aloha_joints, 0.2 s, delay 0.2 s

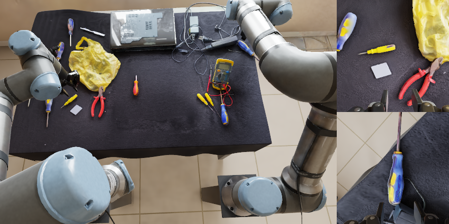R joints -89 -127 -74 -68 91 137, 726 -423 93, 1 2 -100, -69 73 1, 45. L joints -63 -84 -122 -64 90 -6, 427 369 153, 0 0 -100, 53 -85 0, 36. Camera 23 -15 953, 35 -1 -94, -4 -100 0
[-1.104, -1.472, -2.125, -1.114, 1.573, -0.104, 0.41, -1.556, -2.224, -1.299, -1.180, 1.590, 2.391, 0.51]

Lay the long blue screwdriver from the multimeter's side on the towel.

[-1.104, -1.472, -2.125, -1.114, 1.573, -0.104, 0.41, -1.564, -2.214, -1.308, -1.193, 1.572, 2.458, 0.52]
